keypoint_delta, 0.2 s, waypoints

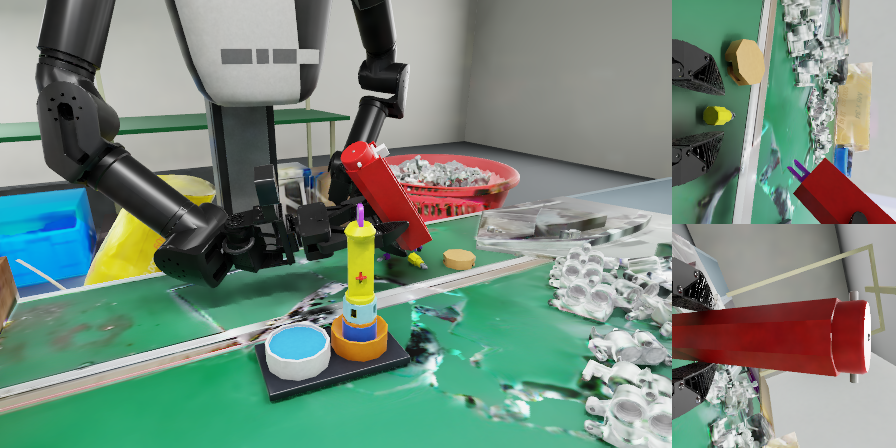R 99 218 630, 98 -15 9, 13 33 -93, 47. L 146 339 764, 54 34 -77, -82 1 -57, 36. Camera 366, -1 34 94, 100 2 0

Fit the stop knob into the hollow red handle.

R501501499501504486497493516 L501510493499500499505500505
